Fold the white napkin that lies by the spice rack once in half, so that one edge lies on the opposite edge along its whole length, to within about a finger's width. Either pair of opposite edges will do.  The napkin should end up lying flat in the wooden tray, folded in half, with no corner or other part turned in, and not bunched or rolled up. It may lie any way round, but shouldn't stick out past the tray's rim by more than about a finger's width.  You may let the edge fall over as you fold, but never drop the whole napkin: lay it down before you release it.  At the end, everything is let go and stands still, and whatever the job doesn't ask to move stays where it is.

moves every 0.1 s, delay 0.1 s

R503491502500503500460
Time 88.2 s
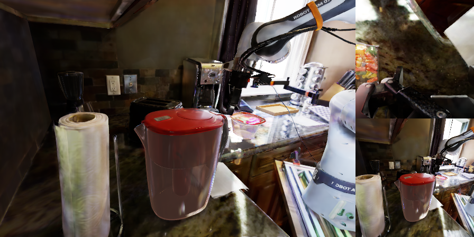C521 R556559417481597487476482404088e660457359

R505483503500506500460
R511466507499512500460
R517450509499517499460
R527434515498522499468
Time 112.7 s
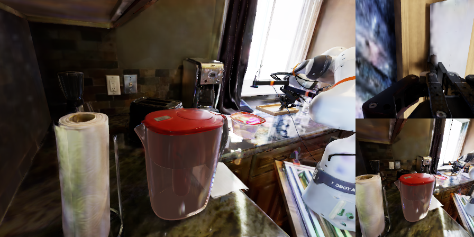C521 R703595563483591537461459583018e666511432

R500499500500500500506
hold
hold
hold
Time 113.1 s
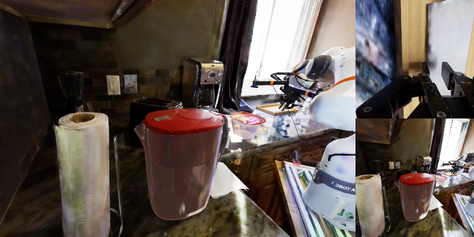C521 R703595564483591537461459583024e666510432

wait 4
R501481495
R502462490501500501500
R502445484501500501540
R500435478501500502540
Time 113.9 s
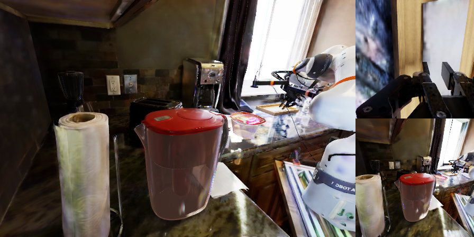C521 R705587563484591538461459582026e666506430

R496434474501500502540
R492436473501500503540
R487439473501500503540
R485441474501500504534
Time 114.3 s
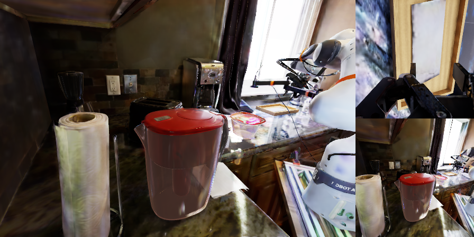C521 R706566558485591539461459582064e665493424

R485460480501500504524
R487479486502500504515
R490496493502499504506
R491505497502499504500
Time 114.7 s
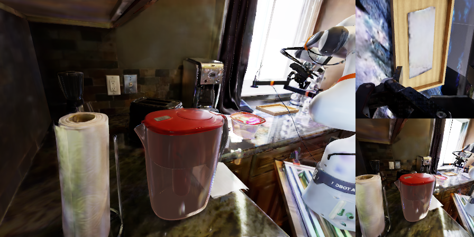C521 R704555553485591538461459582088e663485419

R493506500502499504500
R494503502503499503500
R496500503503499502500
R499498503503499501500
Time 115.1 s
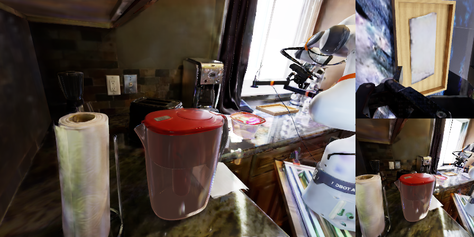C521 R702557552482591538462458582088e663484419

R500497503
R501498502
hold
hold
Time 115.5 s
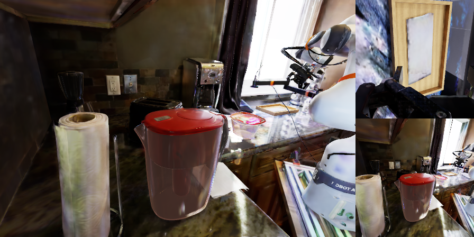C521 R702556553481590540462456581088e663484418

hold
hold
hold
hold
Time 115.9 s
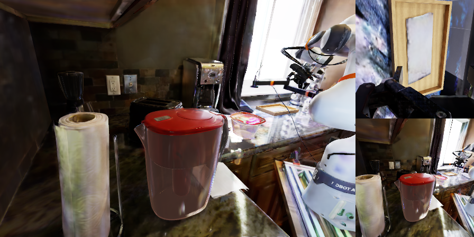C521 R702556553481590540462456581088e663484418

hold
hold
hold
hold
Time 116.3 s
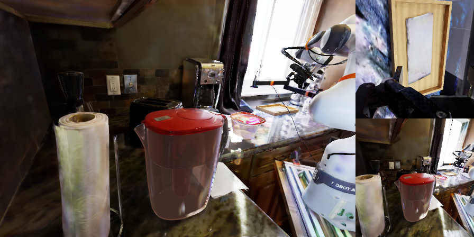C521 R702556553481590540462456581088e663484418

hold
hold
hold
hold
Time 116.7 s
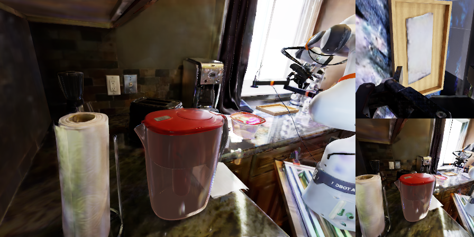C521 R702556553481590540462456581088e663484418

done
